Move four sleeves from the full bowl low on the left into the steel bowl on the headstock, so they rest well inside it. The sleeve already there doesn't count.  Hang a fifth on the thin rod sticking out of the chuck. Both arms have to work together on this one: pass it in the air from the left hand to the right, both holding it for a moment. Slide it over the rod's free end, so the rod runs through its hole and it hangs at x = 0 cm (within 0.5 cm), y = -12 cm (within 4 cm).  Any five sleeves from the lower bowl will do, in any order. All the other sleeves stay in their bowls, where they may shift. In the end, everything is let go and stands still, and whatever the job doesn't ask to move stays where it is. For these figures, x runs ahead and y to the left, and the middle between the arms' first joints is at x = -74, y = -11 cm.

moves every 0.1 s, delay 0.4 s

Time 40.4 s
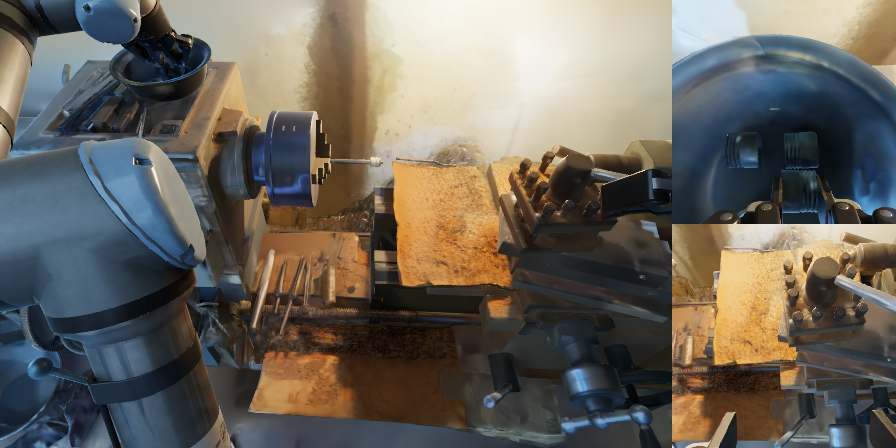C550 R584582321504587549600500492088 L413607443499593537600503496037

L490447467502500500500
L482444456504500500500
L471450437505503501500
L462458422505506502500
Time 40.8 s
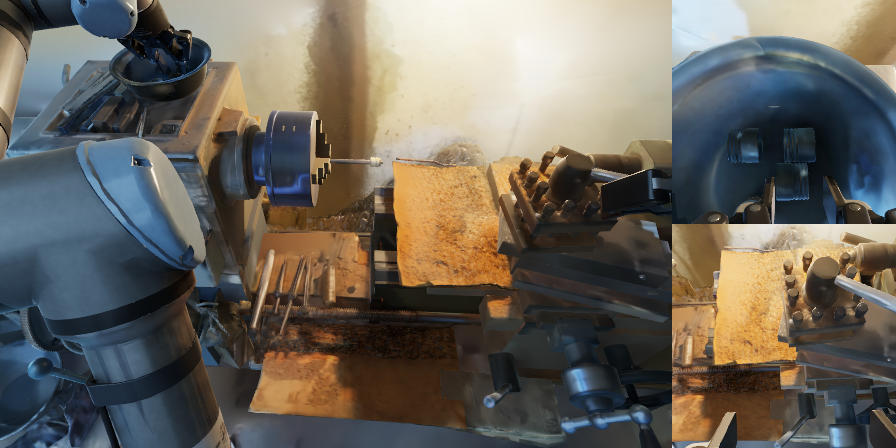C550 R584582321504587549600500492088 L413601440499593537600502496036

L456470409502513503500
L454479401500519504500
L452491396497524505500
L452500394496527506500
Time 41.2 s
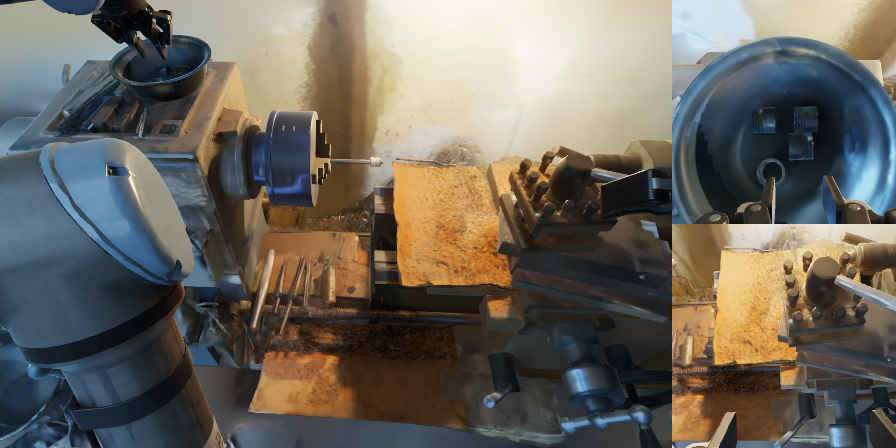C550 R584582321504587549600500492088 L408590429499592539600503495036

L451512395495529506500
L450521397495529507500
L450536402495530507500
L450547407495530507500
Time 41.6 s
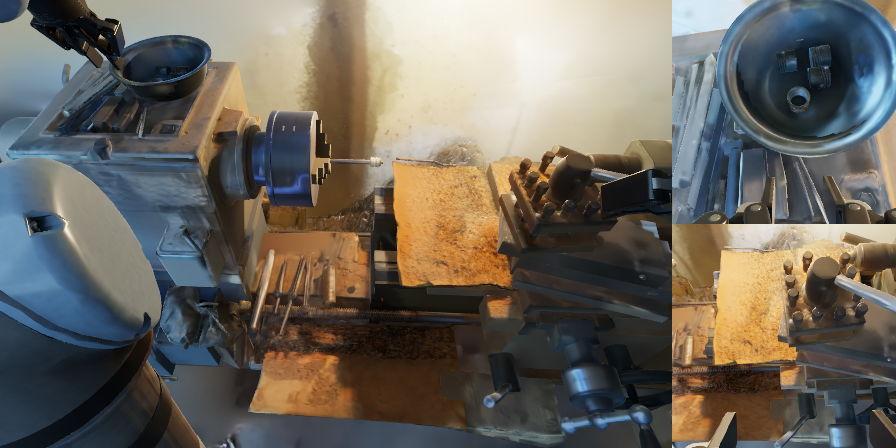C550 R584582321504587549600500492088 L397586406502592539598506479036

L452562416495530507500
L453573424495530506500
L456584436495530506500
L459593446495530506500
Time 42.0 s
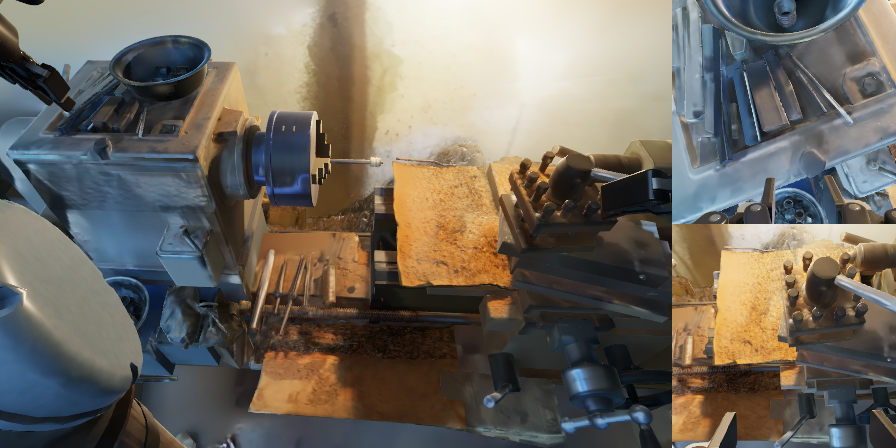C550 R584582321504587549600500492088 L383593379506594533587510453036

L463600458495531507500
L466606468495531507500
L470611477495531507500
L472614483494530507500
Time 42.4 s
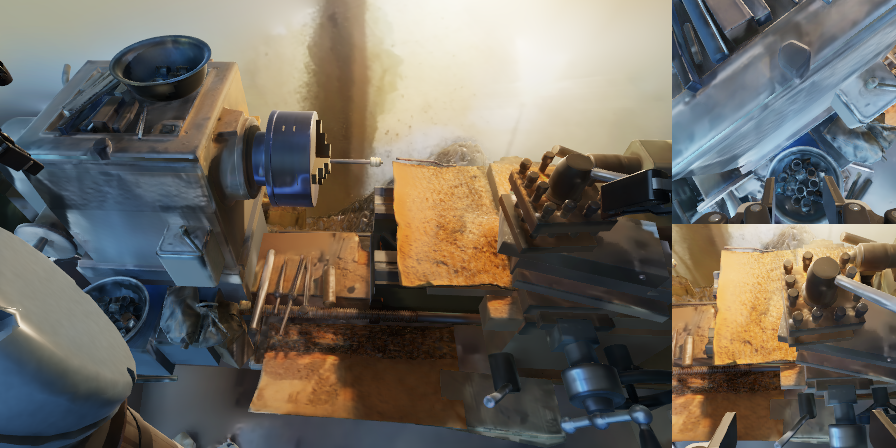C550 R584582321504587549600500492088 L373610364509596527575512434036

L474615487494530507500
L475615489494530507500
L476612491495529506500
L477608492495528506500
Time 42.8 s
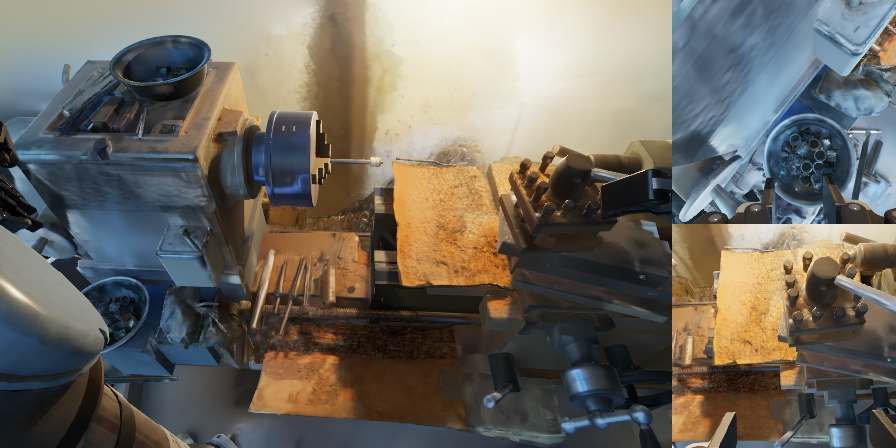C550 R584582321504587549600500492088 L365635357509597521555513417036

L480596493495525505500
L483585493496522505500
L487567494497517504500
L490552495498514503500
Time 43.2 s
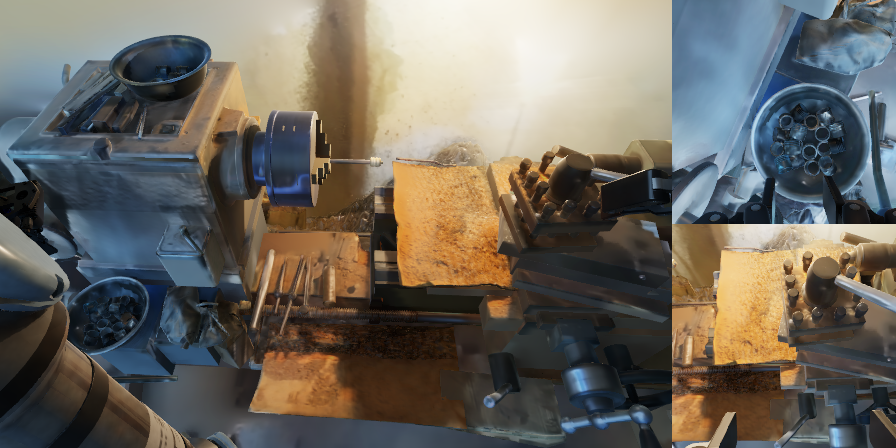C550 R584582321504587549600500492088 L359662355508599514532511406036

L493534497498509502500
L496521498499506501500
L497512498499503501500
L499506499
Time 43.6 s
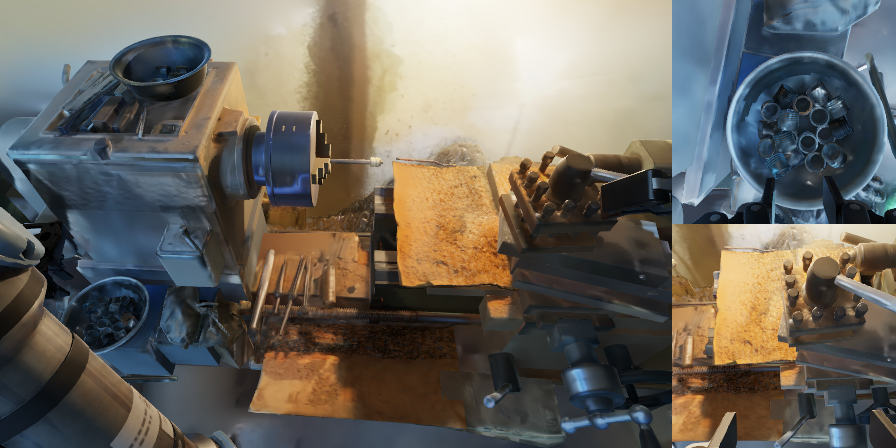C550 R584582321504587549600500492088 L355682354506599509514508401036

L499503499
hold
hold
hold
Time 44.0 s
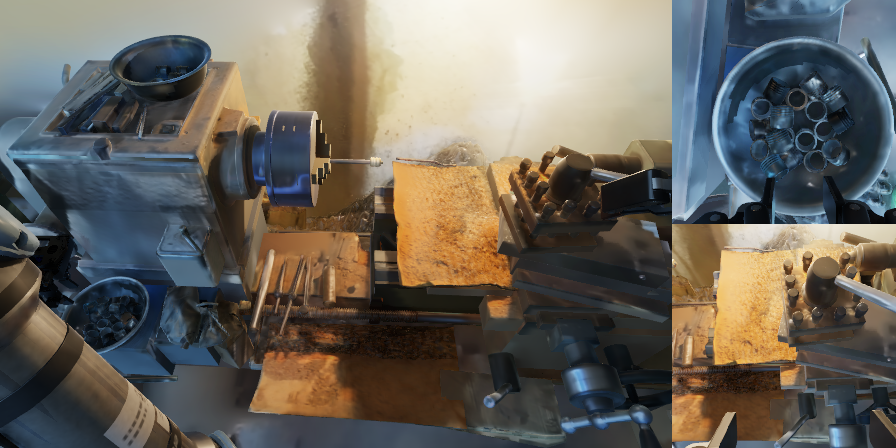C550 R584582321504587549600500492088 L354686353506599508510508401036

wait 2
L506508503
L511516506
L521532512502499500500
L529546517
L529555518502499501500
L527559518
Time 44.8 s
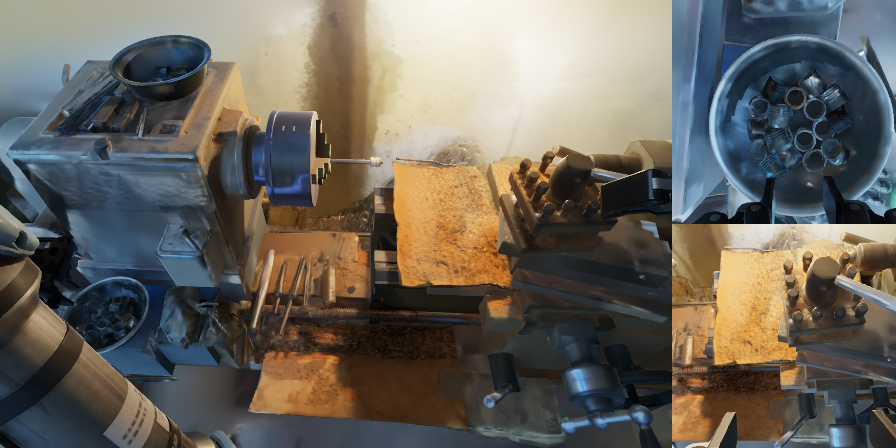C550 R584582321504587549600500492088 L354687353505600508510508401036

L520555514
L514548510
L508539507
L505532505
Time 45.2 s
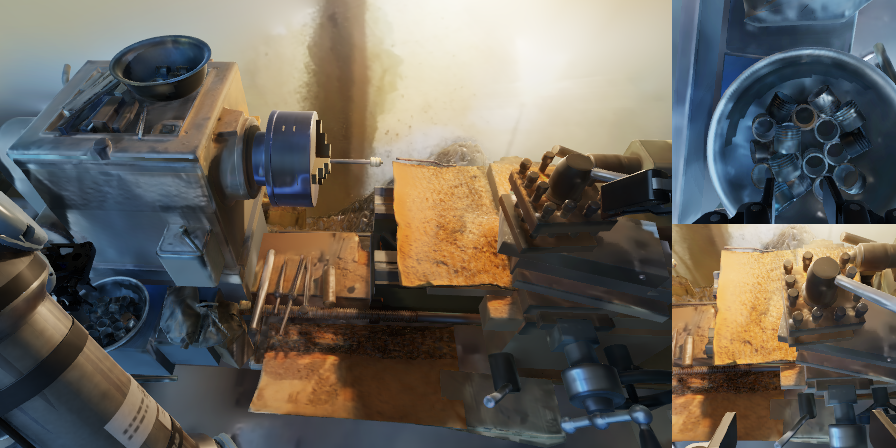C550 R584582321504587549600500492088 L361700358505599510510509401036

L503526503
L501523503
L500516502
L500510502
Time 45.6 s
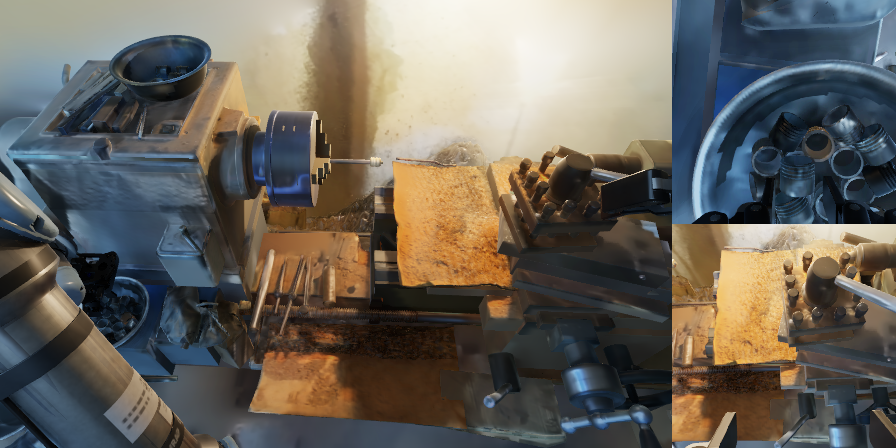C550 R584582321504587549600500492088 L364709360504599510510509401036

L499505502
L499502501
hold
hold
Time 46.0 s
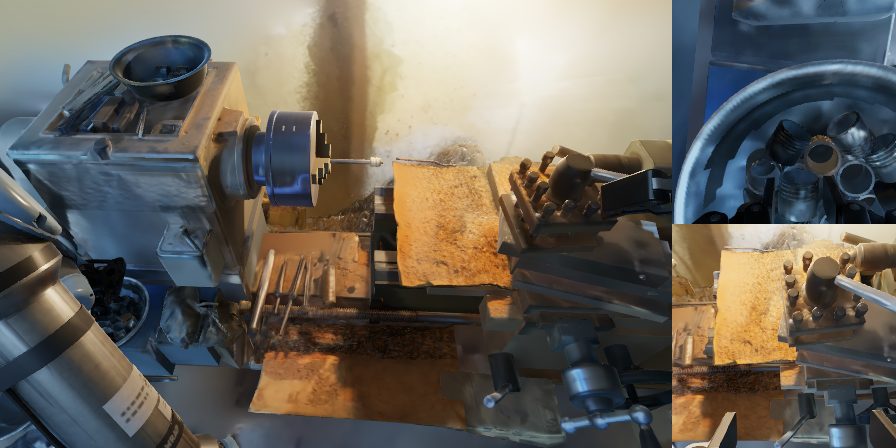C550 R584582321504587549600500492088 L364715360504599510510509401036

hold
L499500501500499500464
L499500501500499500464
L500501500500500500464
hold
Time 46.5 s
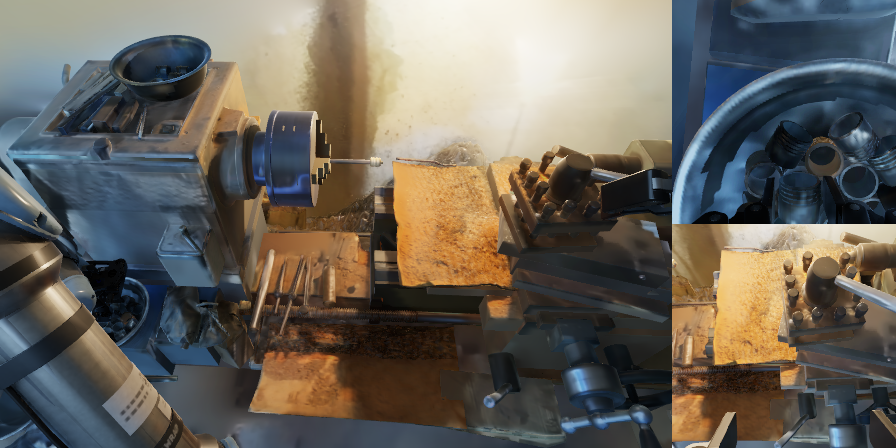C550 R584582321504587549600500492088 L364715360504599510510509401036

L500501500500500500471
L500500500500500500471
L500490499500500500471
L500480498
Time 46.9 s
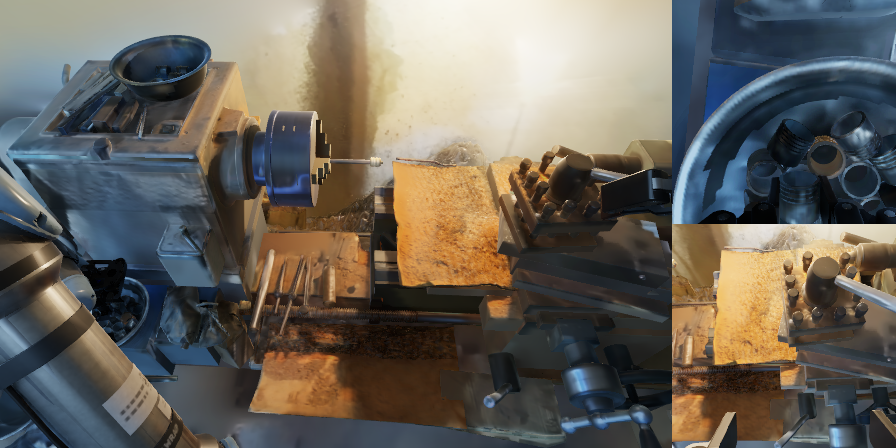C550 R584582321504587549600500492088 L364715360504599510511509401028

L500465495501499500490
L500451493501497499490
L502434489502492498490
L504420485503487497490
L506406483503482495490
L507397480504478495490
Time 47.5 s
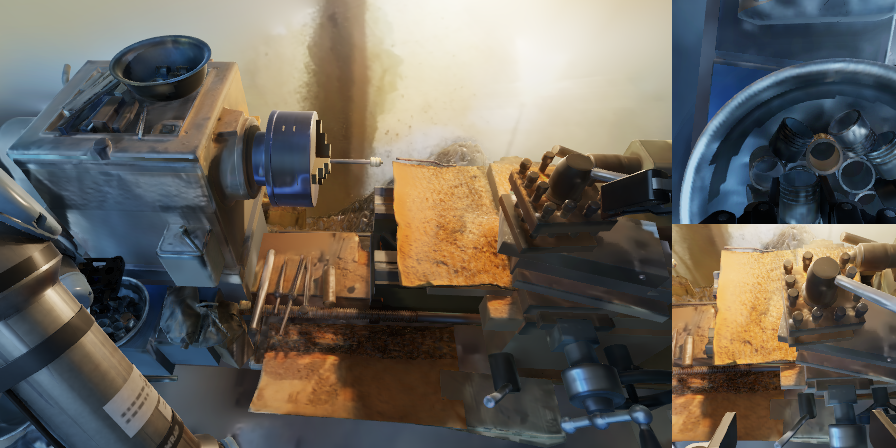C550 R584582321504587549600500492088 L364710360504599510511510401028

L510391483504476494490
L512387485505475494490
L516386491505474494490
L517385497505474494490
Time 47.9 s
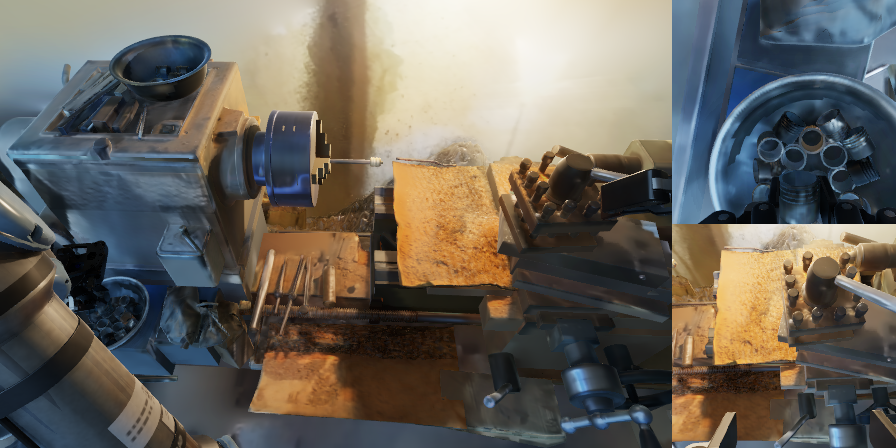C550 R584582321504587549600500492088 L365688356506599514525512404028

L519384502505474494490
L521384505505474493490
L523384510505474493490
L525385513505474493490
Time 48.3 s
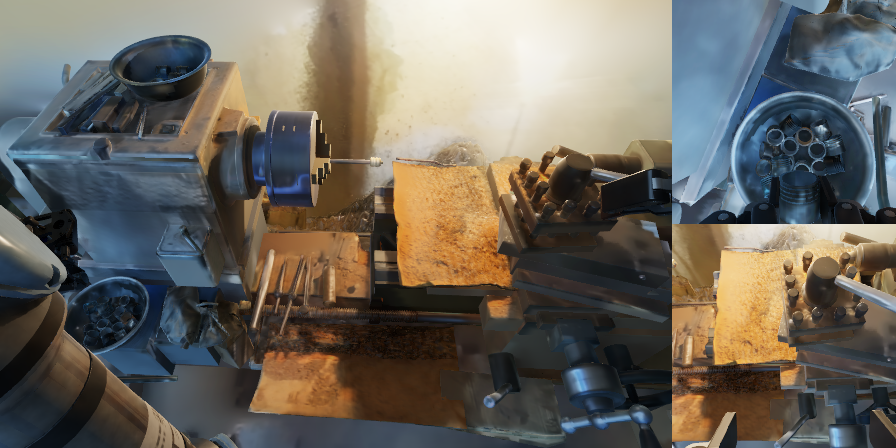C550 R584582321504587549600500492088 L368661354507598519545513412028

L527387521505474494490
L529390527505474494490
L533395538505474494490
L536401548505474494490
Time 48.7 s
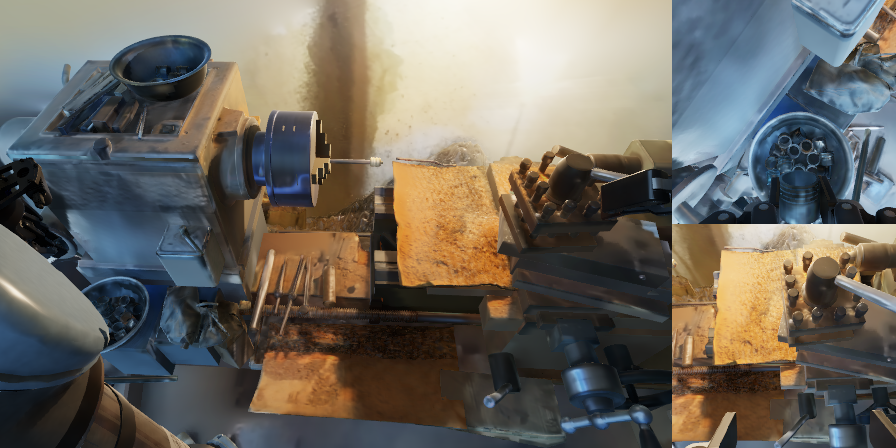C550 R584582321504587549600500492088 L373634356508597524564514425028

L540411560505474493490
L542420571505474493490
L544436582505474493490
L545448590505474493490
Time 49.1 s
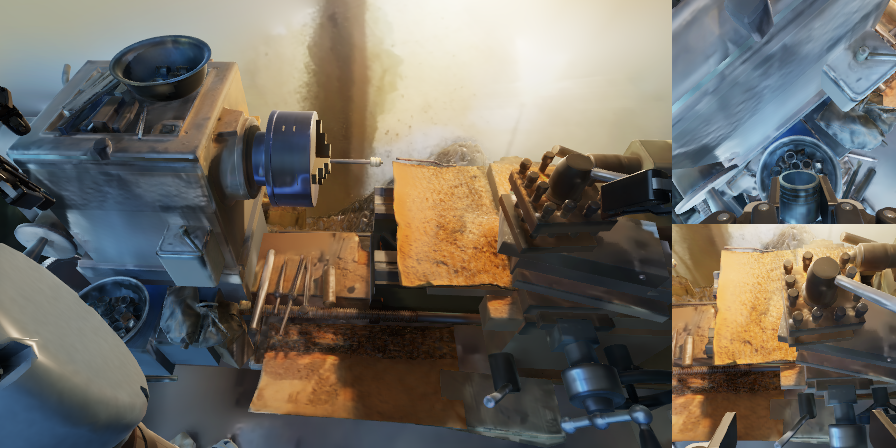C550 R584582321504587549600500492088 L379609365507595530580513441028

L546463597505474494490
L546475601505474494490
L544486600505475494490
L541494598505476494490
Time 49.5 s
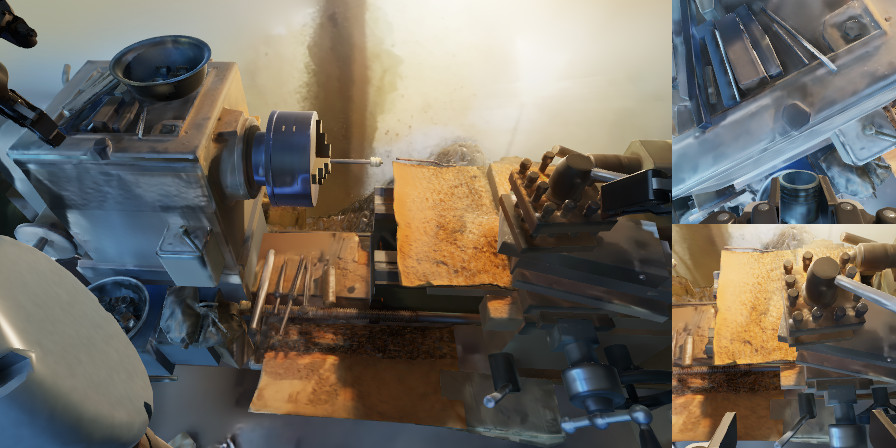C550 R584582321504587549600500492088 L388593381505594535590511458028

L536500587504479495490
L532503577504482495490
L525504561503486496490
L520504548502489497490
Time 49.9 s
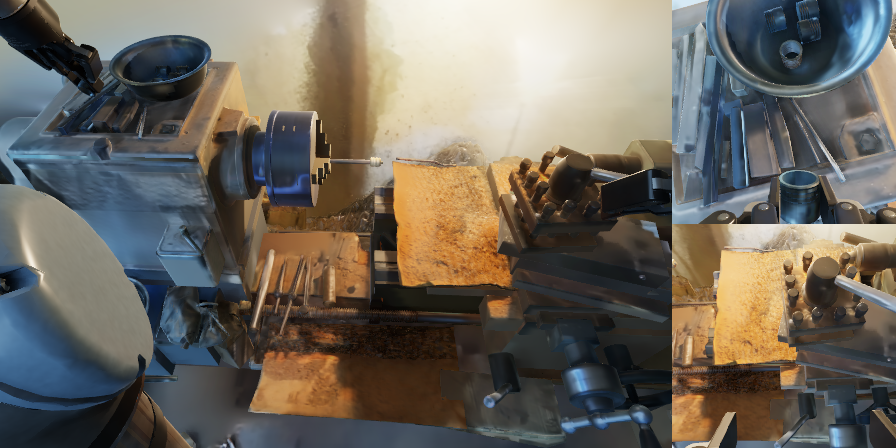C550 R584582321504587549600500492088 L398588405502592539597507478028

L513502532501493498490
L508501519501495499490
L505500510
L503500504
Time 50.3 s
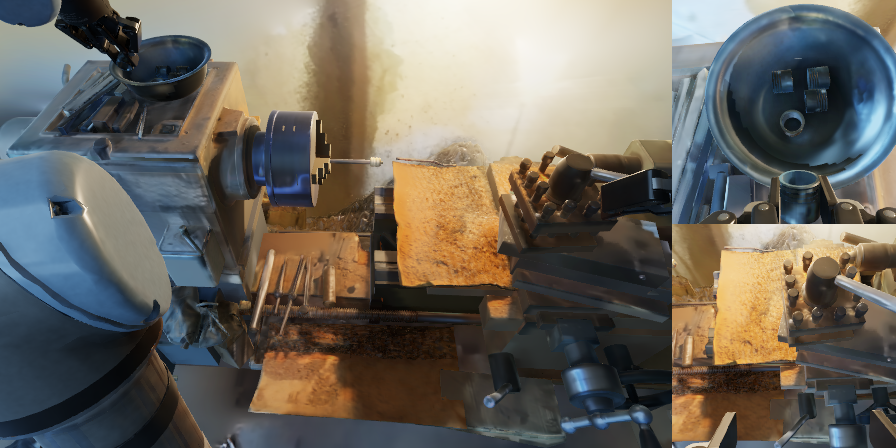C550 R584582321504587549600500492088 L405588422500591542600504493028

L502500502
hold
hold
hold
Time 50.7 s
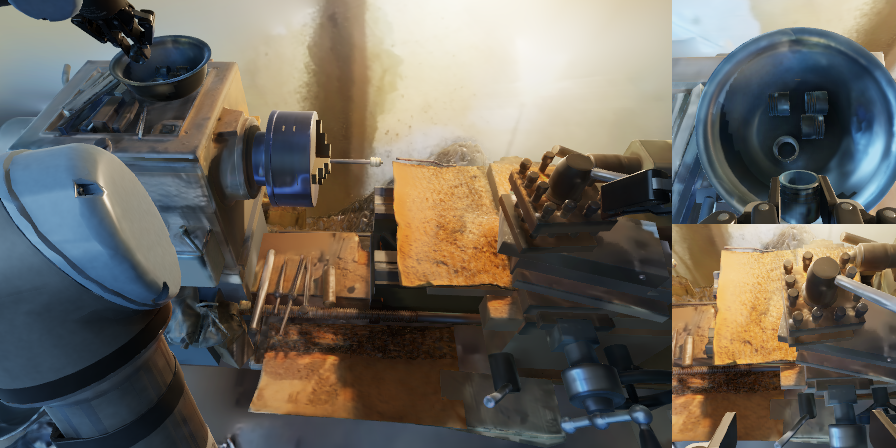C550 R584582321504587549600500492088 L407589427499591542600503497028

hold
hold
L495503507499501500490
L491506514498501500490
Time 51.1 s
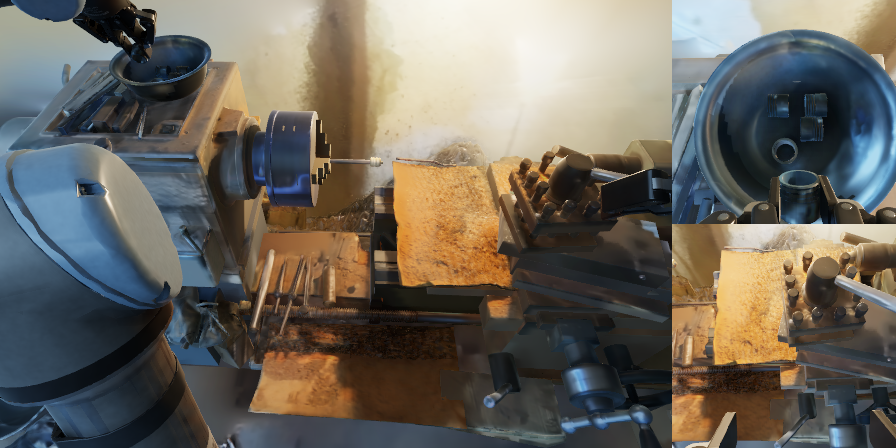C550 R584582321504587549600500492088 L407589428498591542600503497028

L483514527496501500490
L477521538494500500490
L477530542495500500490
L479537543496500500490
L484540535
L489540529
L493536521
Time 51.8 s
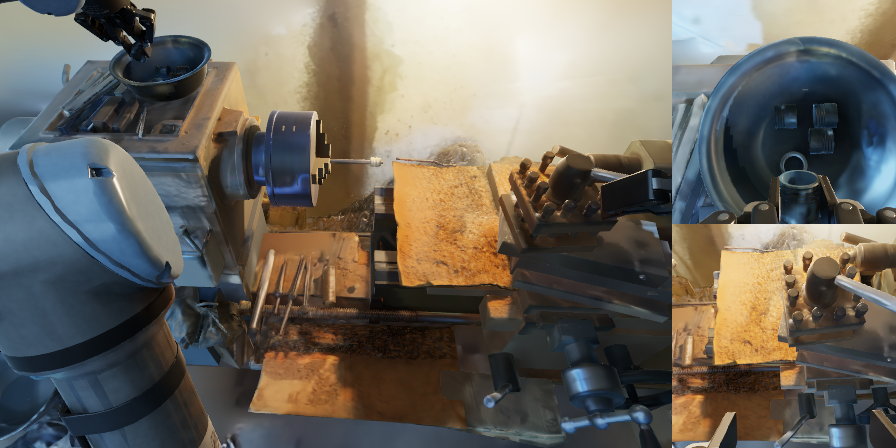C550 R584582321504587549600500492088 L403592434499592540600503496028

L496530516
L498521510
L499514506
L500509503
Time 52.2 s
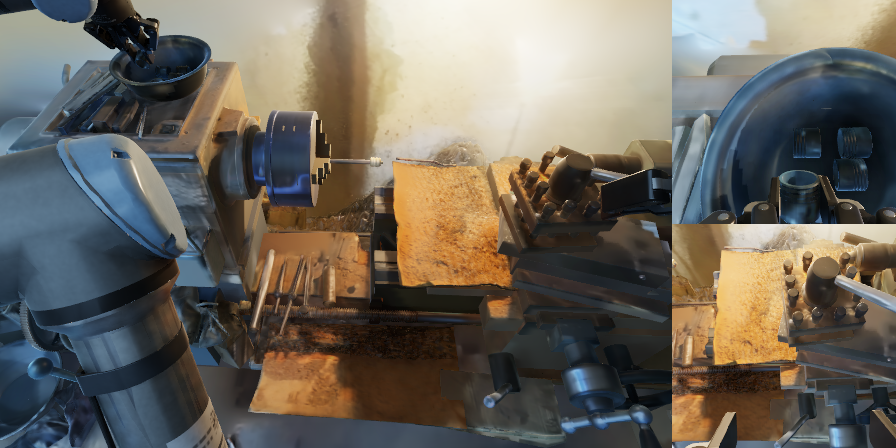C550 R584582321504587549600500492088 L399601443499593538600503496028

L500505501
L500503500
L500502500
hold
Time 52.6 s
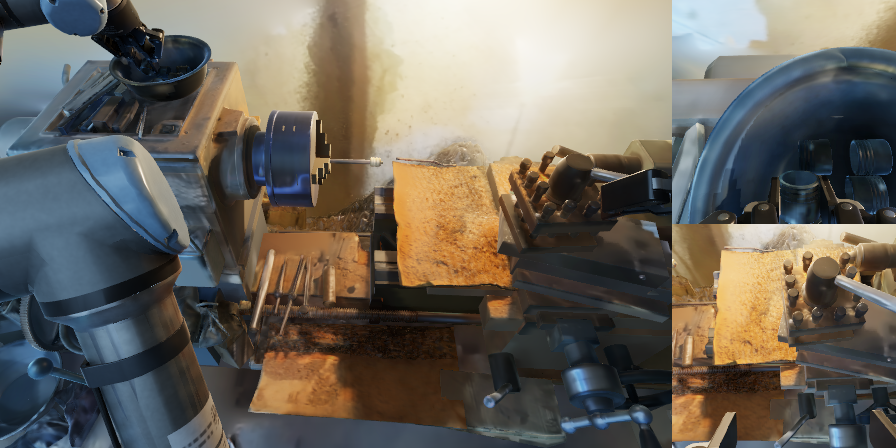C550 R584582321504587549600500492088 L399606445499593538600503496028

hold
hold
hold
L500500500500500500514
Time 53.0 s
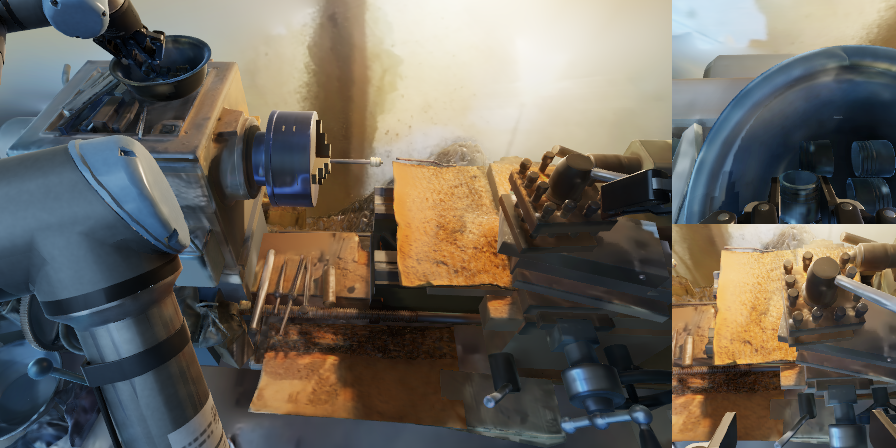C550 R584582321504587549600500492088 L399607445499593538600503496028

L500499500500500500507
L500499499500500500507
L500498499500500500507
L500489495500500500507
L500479492
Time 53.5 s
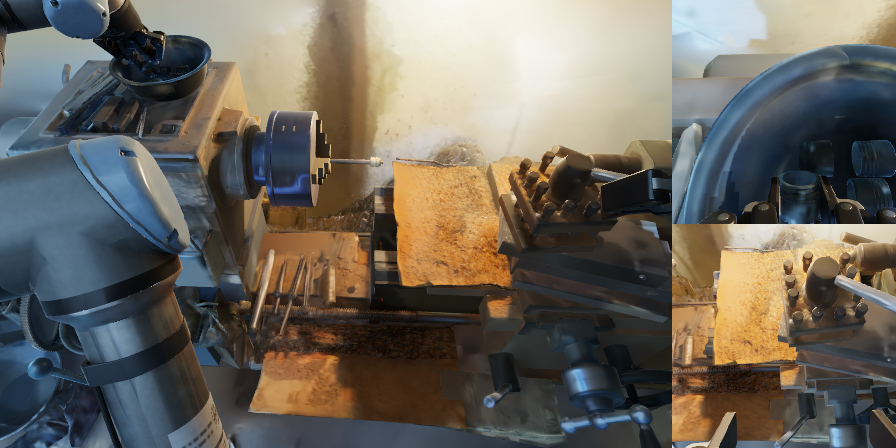C550 R584582321504587549600500492088 L399607445499593538600503496028

L502465485
L503453479
L510448466502500500500
L517447454504500500500
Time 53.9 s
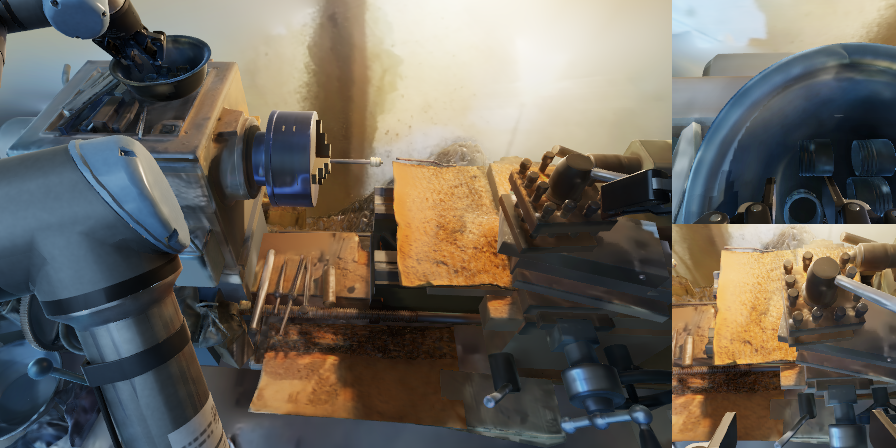C550 R584582321504587549600500492088 L399606444499593537600503496035

L514452434504502500500
L509458416505503501500
L493469404502508502500
L479478396500512503500
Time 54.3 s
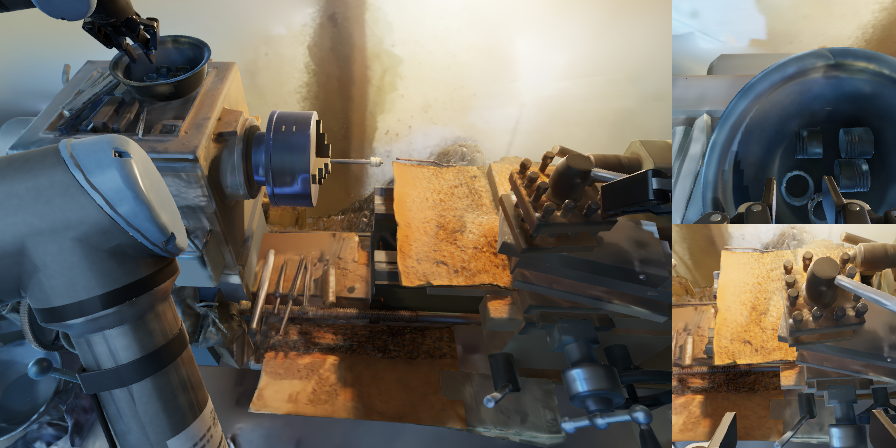C550 R584582321504587549600500492088 L401596439499593538600503496035

L467490392497516503500
L460499391496518504500
L456511393495519504500
L453521395494520504500
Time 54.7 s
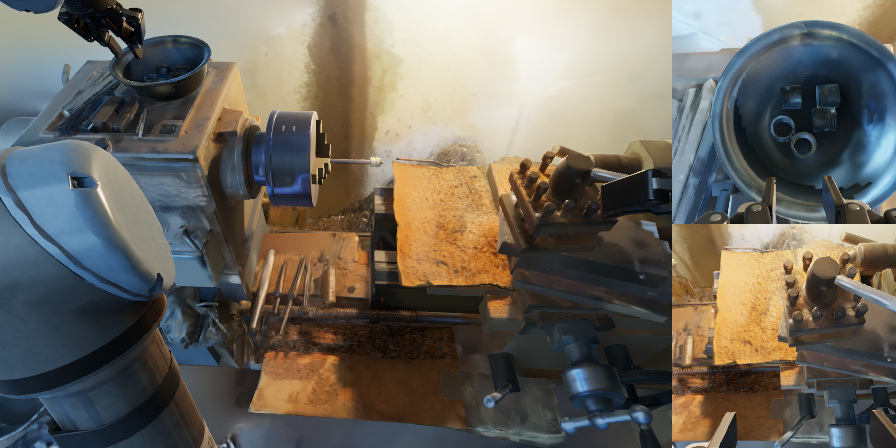C550 R584582321504587549600500492088 L401587419500592540600504492035

L453535400494520504500
L452546404494520504500
L454560413494520504500
L455571421494520504500
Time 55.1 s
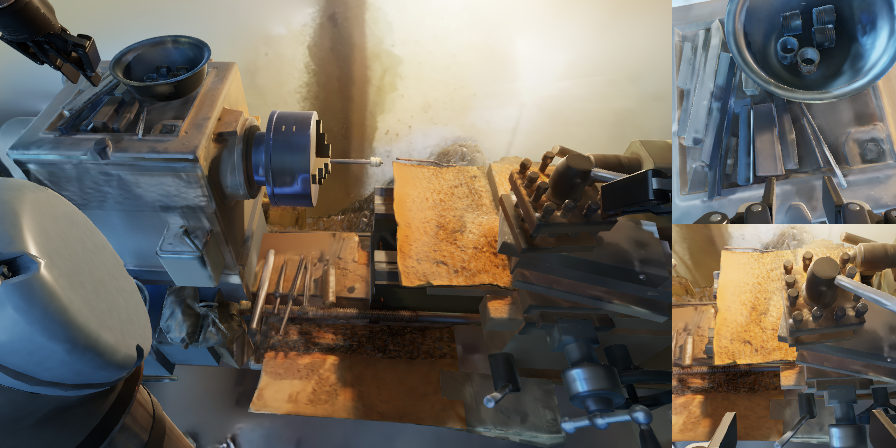C550 R584582321504587549600500492088 L391587393502593536597506477035

L458583434494521505500
L461592443494521505500
L464600455494521505500
L467605464494520505500
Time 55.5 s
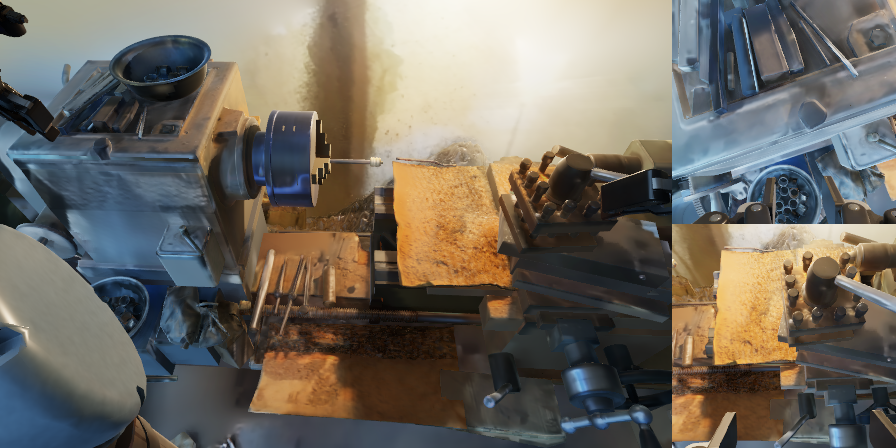C550 R584582321504587549600500492088 L380599371505595530592508461035

L470610473494520504500
L473613479493520504500
L475614484493520504500
L476615486493520504500
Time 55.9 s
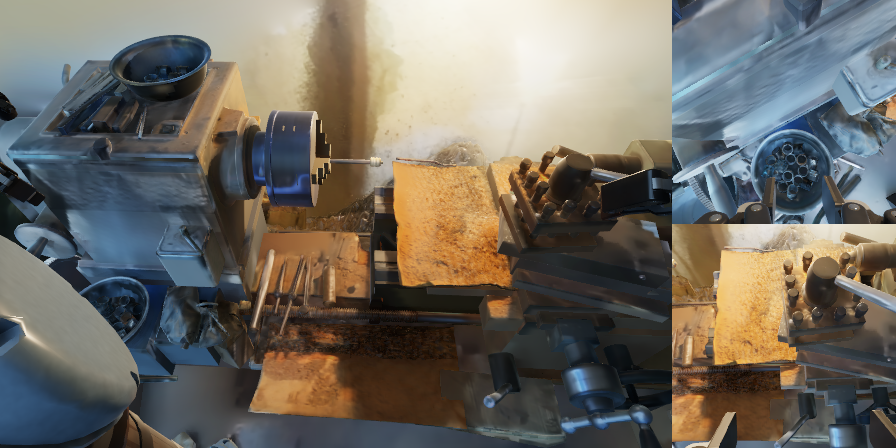C550 R584582321504587549600500492088 L371621358506597524583509445035

L477611488494520504500
L478608488494519504500
L480596490495517504500
L483585491495515503500
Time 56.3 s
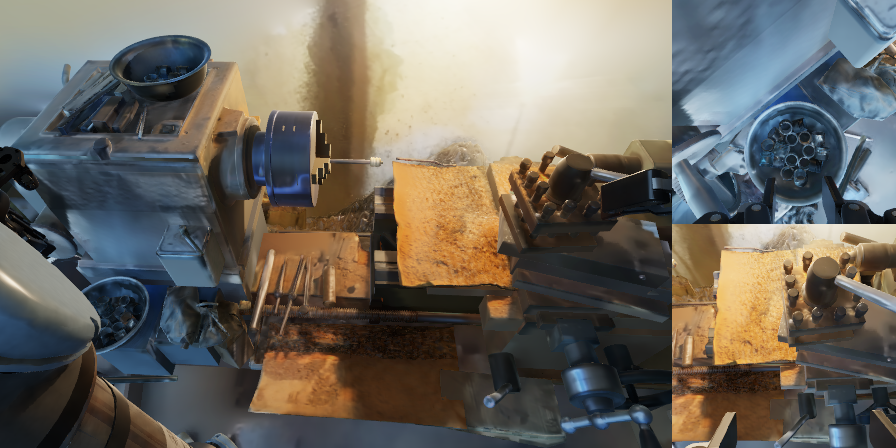C550 R584582321504587549600500492088 L364648354506598518573508432035

L486567493496512503500
L489552494497509502500
L493534496498506502500
L496521497499504501500
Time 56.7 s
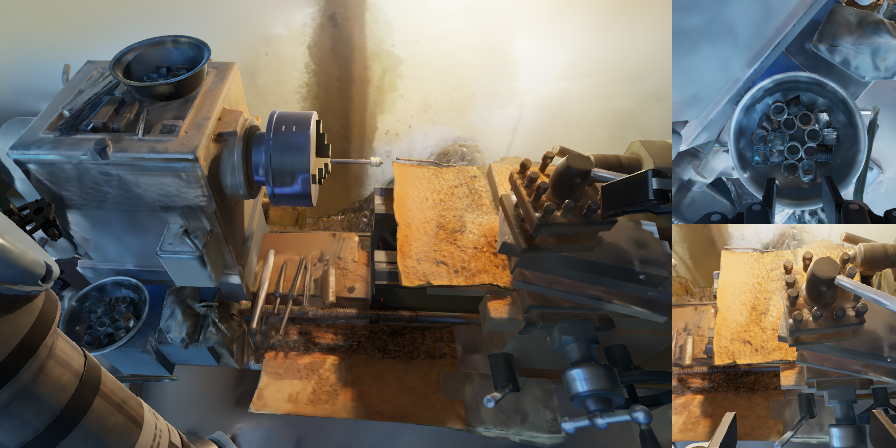C550 R584582321504587549600500492088 L359673351505599512561506421035

L498511498
L499506499
L499503500
hold
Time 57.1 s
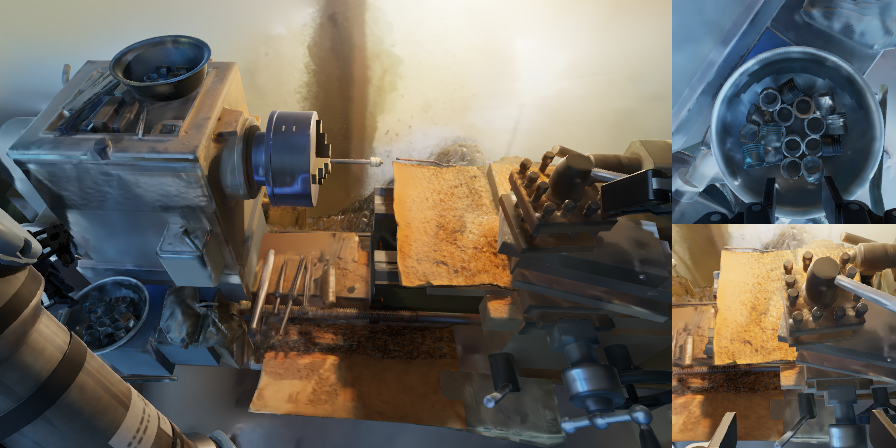C550 R584582321504587549600500492088 L356685350504599509555505417035

hold
hold
hold
hold
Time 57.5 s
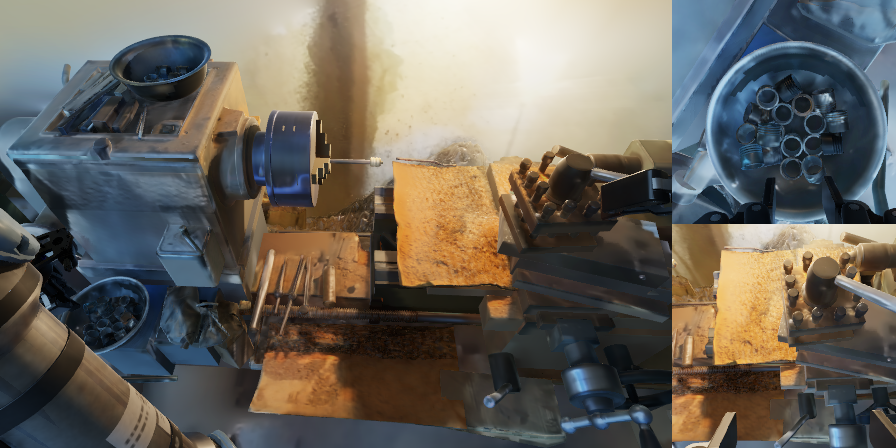C550 R584582321504587549600500492088 L356686350504599509554505416035

L502508505503501503500
L505516510506503507500
L510533519512506514500
L514547527517509519500
L513555529516508518500
L511558529513507515500
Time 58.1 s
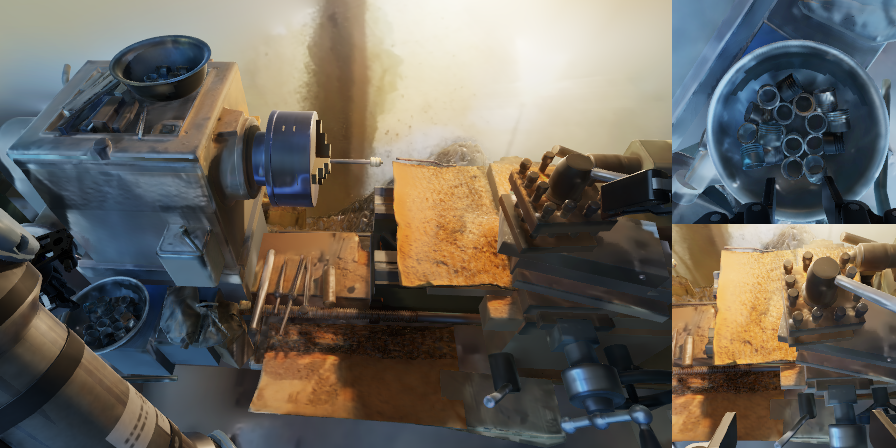C550 R584582321504587549600500492088 L356687350503599510554507416035

L507552523509505510500
L504546519505503505500
L501537513503502503500
L500530510
